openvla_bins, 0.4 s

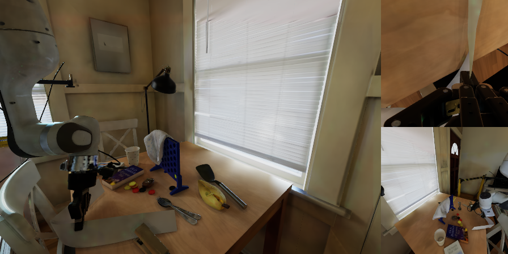R -351 311 486, 5 99 -16, 32 -16 -93, 3. Camera 474, 0 -97 -23

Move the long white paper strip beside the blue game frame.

143 85 131 117 151 127 1
